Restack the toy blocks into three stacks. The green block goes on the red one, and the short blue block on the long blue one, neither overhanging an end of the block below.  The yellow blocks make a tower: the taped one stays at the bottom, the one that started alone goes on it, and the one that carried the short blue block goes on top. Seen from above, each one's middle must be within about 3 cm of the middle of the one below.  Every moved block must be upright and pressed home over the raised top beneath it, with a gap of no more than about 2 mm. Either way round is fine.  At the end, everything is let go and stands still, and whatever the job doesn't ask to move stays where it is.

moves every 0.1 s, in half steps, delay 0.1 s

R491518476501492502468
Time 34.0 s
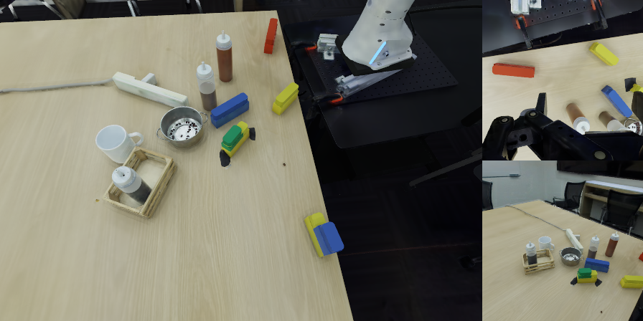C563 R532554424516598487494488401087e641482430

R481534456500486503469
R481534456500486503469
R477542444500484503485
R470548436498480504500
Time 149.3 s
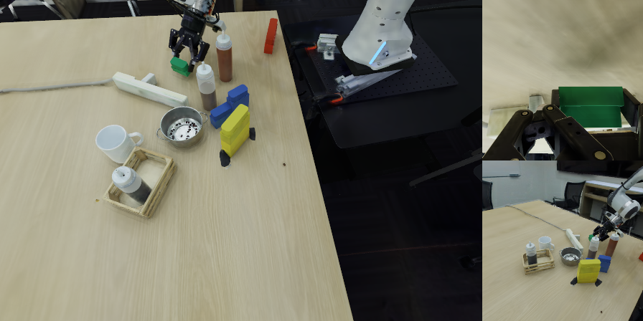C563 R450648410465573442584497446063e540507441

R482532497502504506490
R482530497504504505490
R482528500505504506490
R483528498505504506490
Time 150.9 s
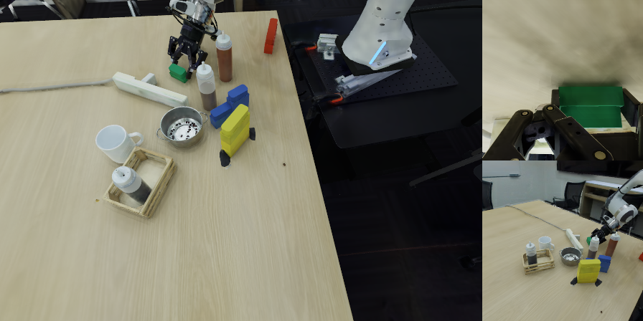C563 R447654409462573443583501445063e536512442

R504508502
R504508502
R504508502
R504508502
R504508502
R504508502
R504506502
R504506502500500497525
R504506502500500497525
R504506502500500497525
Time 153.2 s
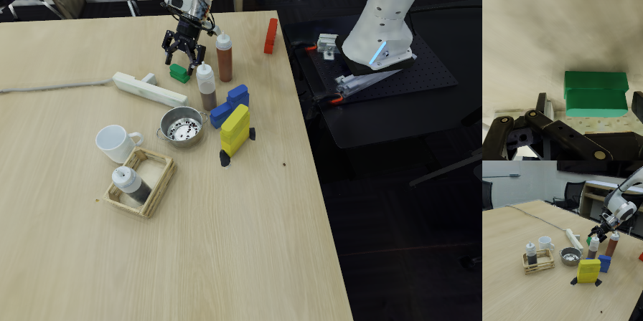C563 R445649410465576445587505452087e538509439

R534394497518462500469
R540398498519460497470
R541400499519460497485
R543402501519460497500
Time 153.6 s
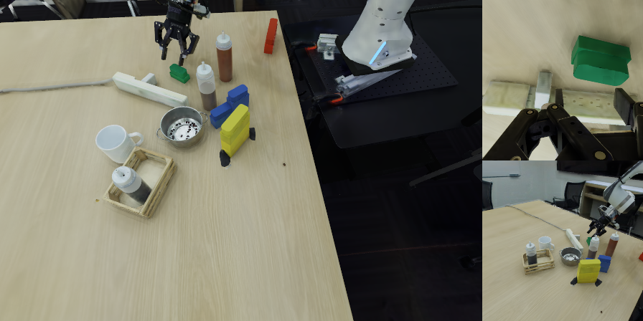C563 R444640409472580447594512468056e541503435

R541402502519462497500
R542404504520462496500
R544404505520462496500
R541404505520462496500
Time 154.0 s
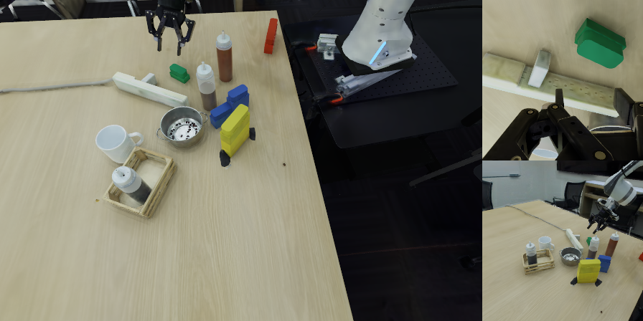C563 R444629409482586452598517492056e546497431

R539404506522462498500
R535406507522464498500
R533406509523464496500
R532406510523464496500
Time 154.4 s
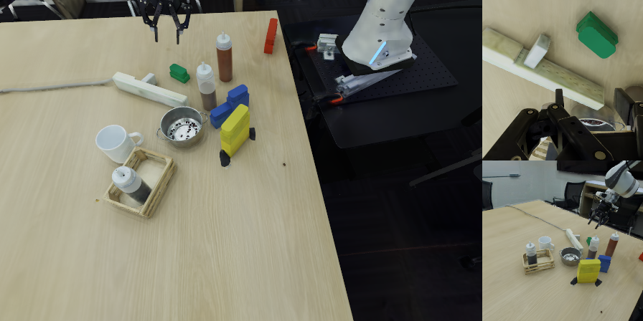C563 R446619408489590458597519514056e550493429

R530408511523464496500
R527440511523464496500
R526474512523464496500
R524508514524464498500
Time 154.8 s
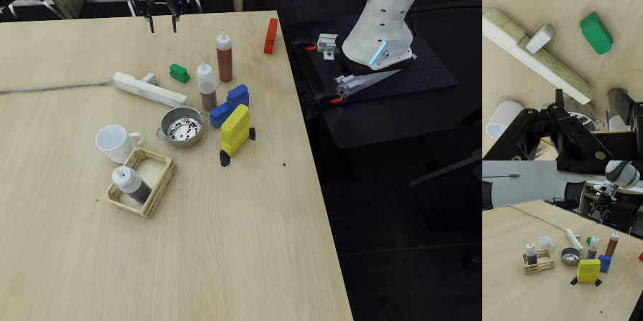C563 R445612408494594466593518533056e552491426

R523530515524462498500
R516544516524460498500
R507550518526460499500
R501552517525460502500
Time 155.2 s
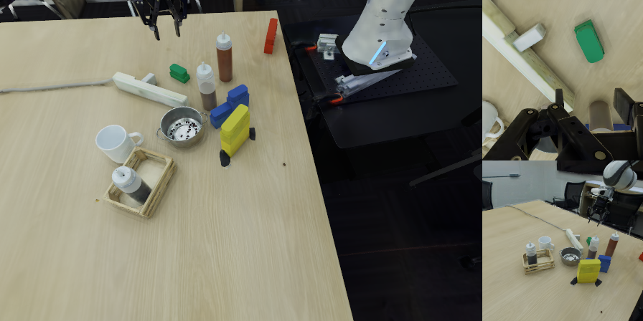C563 R448619407499597476584514552056e550493424

R500550518525462502500
R501546520525462502500
R502544522525460502500
R501542523525460502500
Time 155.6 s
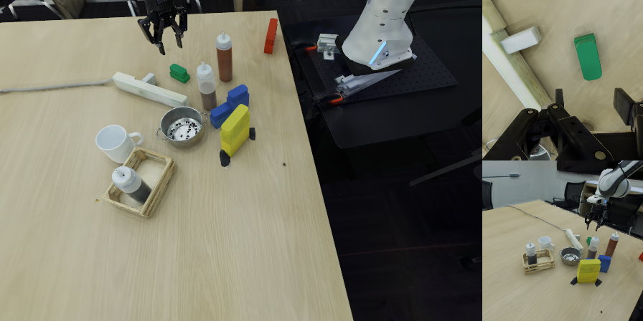C563 R447629407501599486572509569056e545497422

R502540524524462504500
R501524523520472502500
R502518524516480500500
R502512524513486500500
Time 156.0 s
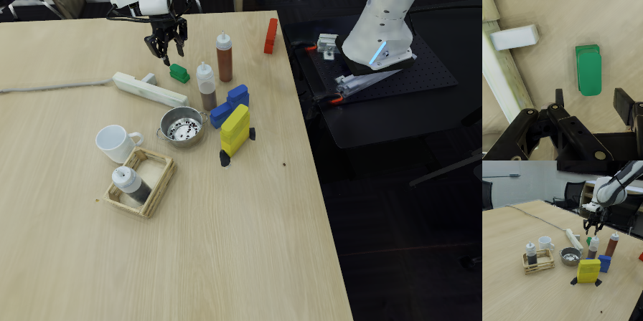C563 R448637407500600494560504580056e542501420

R501508526511488501500
R501506526511490501500
R502502524510492499500
R502500524507494499500
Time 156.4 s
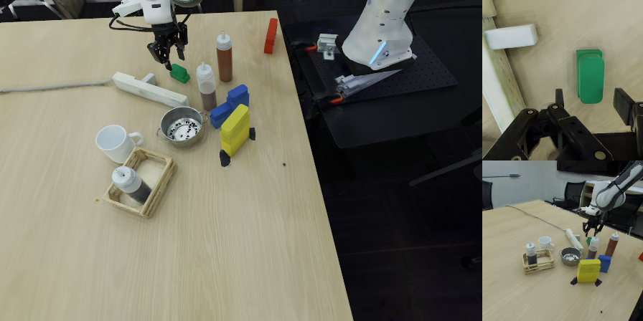C563 R448641407500600497557503582056e540503419

R501500523507496499500
R501500523507498499500
R501500523507498499500
R501494523507498499500
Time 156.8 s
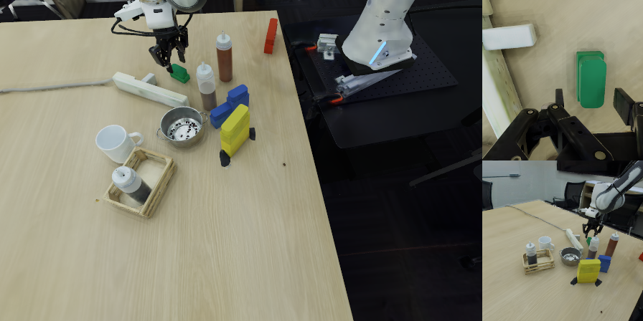C563 R448644407500600497556502583056e539504418

R501490523507498499500
R501484523507498499500
R502482522507498499500
R502482522507498499500
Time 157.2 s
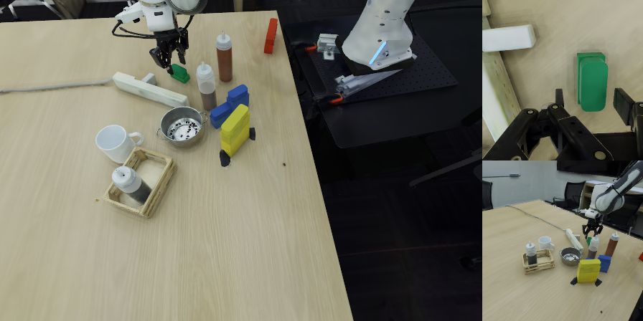C563 R447644407500600497556502583056e539505418

R502482522507498499500
R505484519
R507484512
R509486505
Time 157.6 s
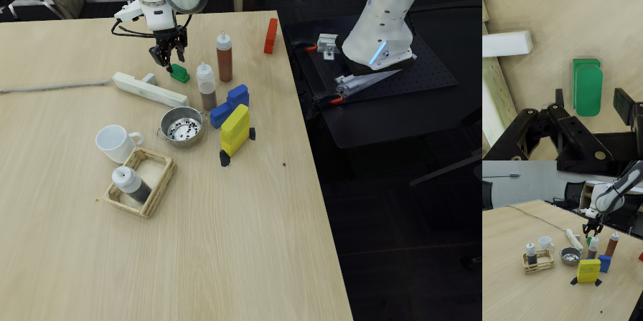C563 R447644409499600499554501584056e539505418

R511486501
R510488499
R510490499
R508494501
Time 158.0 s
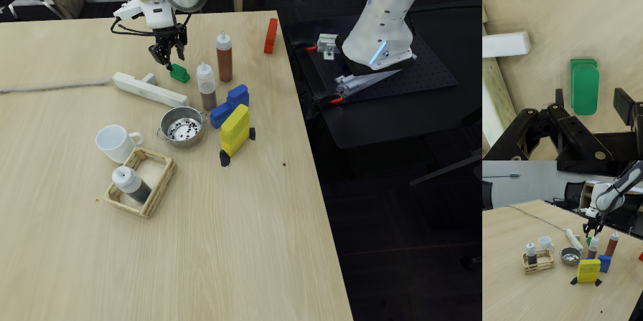C563 R447642410500600500555500584056e539504418

R508500501
R507502502
R507504502
R504502502
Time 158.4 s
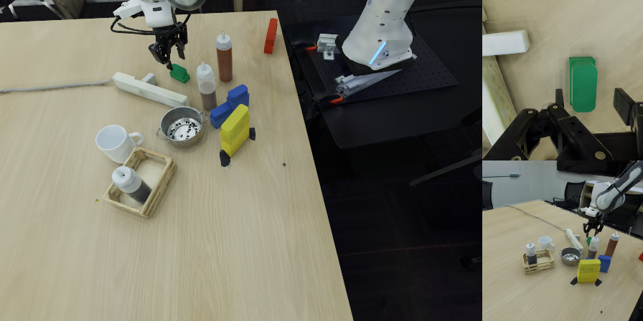C563 R448642410501600500555499583056e539504418

hold
hold
hold
hold
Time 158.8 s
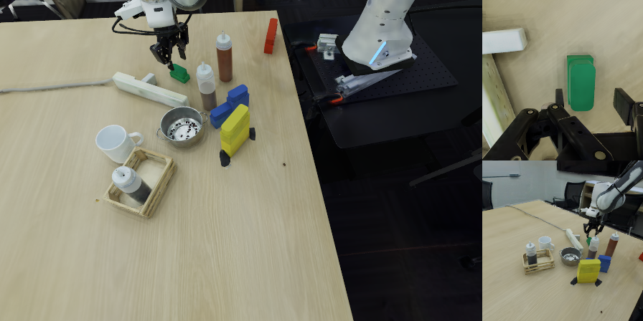C563 R448642410501600500555499583056e540504418

hold
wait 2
R496522498
R495536497
R493540495
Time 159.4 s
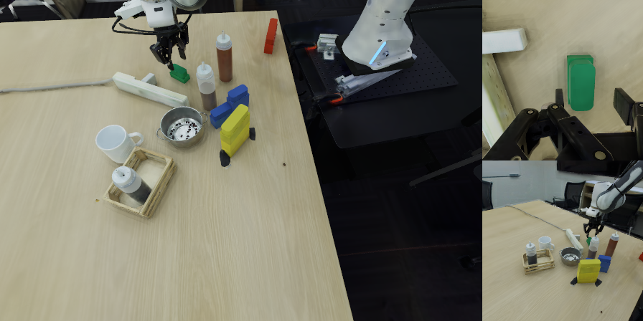C563 R448643410501600500555499583056e540504418

R492548496
R489552496
R486552496
R486550496
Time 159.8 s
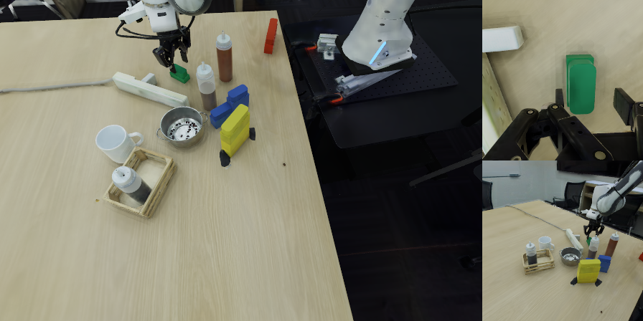C563 R449647410501600500555499583056e538505418

R483540496
R483536496
R482536497
R482538497
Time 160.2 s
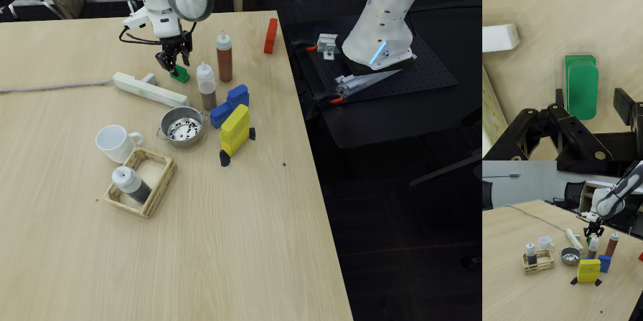C563 R450649410501600500555499583056e537507418

R482538497
R482536497
R482532497
R482526497
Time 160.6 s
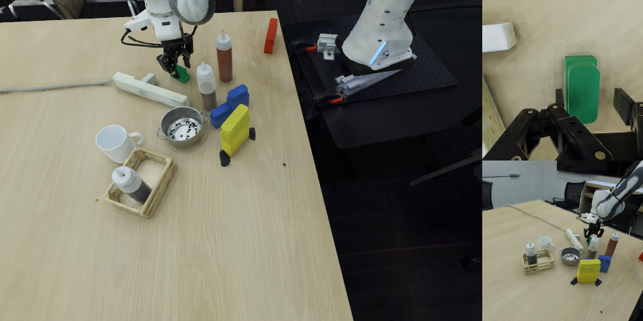C563 R450652410501600500555499583056e537508418

R480524498
R480522498
R480522498
R480520498
R483516498
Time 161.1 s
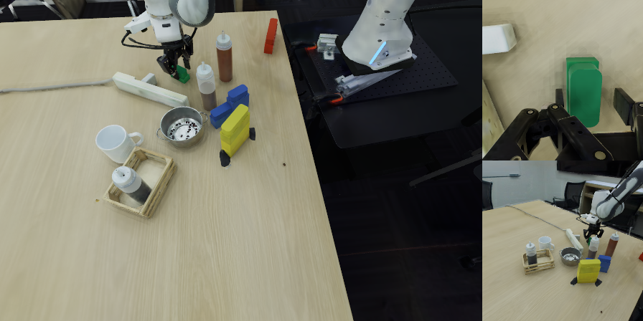C563 R450653410501600500555500583056e536509418

R487510497
R494504499
hold
R503494500
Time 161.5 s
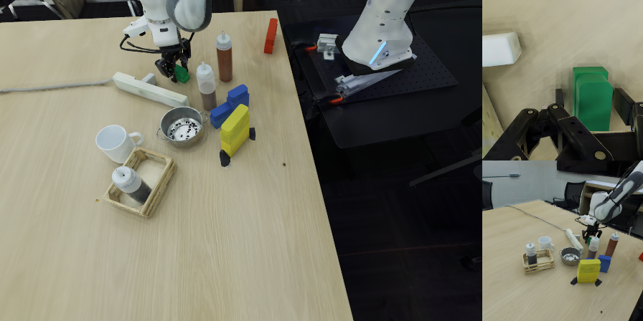C563 R447655410500600500555500583056e534511418

R504494499
R506494501
R506494501
R506494501
R506494501
R506494501
R506494501
R506494501500498500460
R506494501500498500460
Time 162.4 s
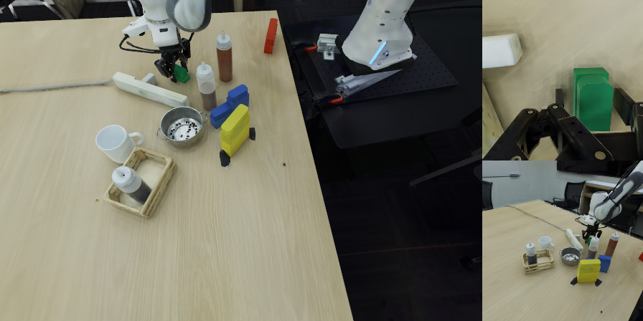C563 R447655410500600500555500583055e534512418

R506494501500498500460
R506496501500498500461
R507498499499498498469
R508498501499498498469
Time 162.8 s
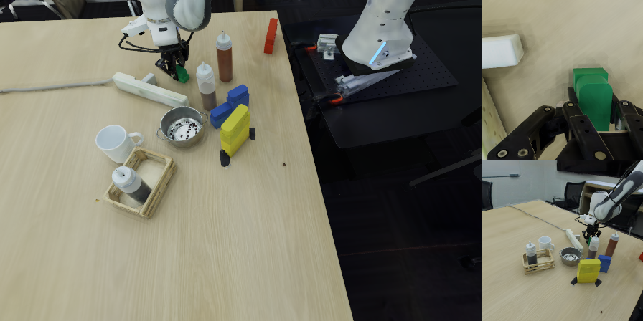C563 R447655410500600500555500583031e534511418

R506498501499498498469
R504498499
R503500500
hold
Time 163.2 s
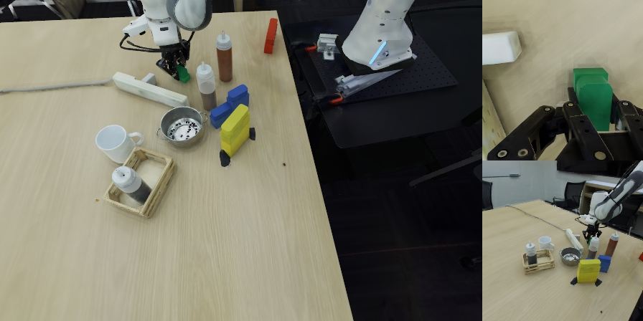C563 R448654410500600500555500584031e535511418

hold
R500472500
R500444500
R514416514500514500490
